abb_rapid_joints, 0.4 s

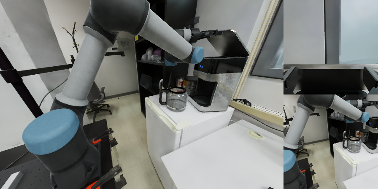R joints -174 -55 79 -204 -119 0, 812 99 483, 92 -39 -1, -39 -92 0, 85. Camera 162 -291 416, 35 84 -42, 91 -41 -7
MoveAbsJ [-174.0,-54.9,79.0,-203.6,-119.2,0.4], vmax, fine, tool0;
g_MoveTo 84.8;

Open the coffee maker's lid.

MoveAbsJ [-175.2,-52.8,73.9,-201.0,-118.0,-0.1], vmax, fine, tool0;
g_MoveTo 84.6;
